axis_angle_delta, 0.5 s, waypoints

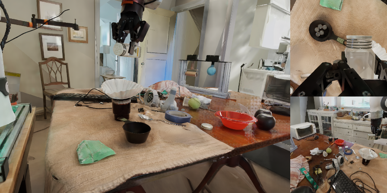R 400 -114 265, -20 -14 -97, -53 85 -1, 43. Camera 199 -655 243, 46 86 -22, 89 -45 6

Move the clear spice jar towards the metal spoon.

position: 11.4 -12.8 -15.6; rotation: 0.01 0.04 1.00 11.9; gripper: 0.4
